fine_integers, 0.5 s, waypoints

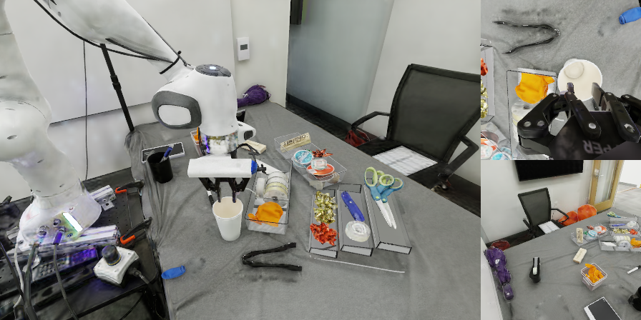R 417 -252 156, 0 1 -100, -85 52 0, 37. Camera 250 -729 623, 34 75 -57, 89 -44 -6
41710,-25158,15572,-15322,27362,70,3676

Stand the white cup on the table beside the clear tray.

41479,-24829,11128,-15402,27356,67,4857
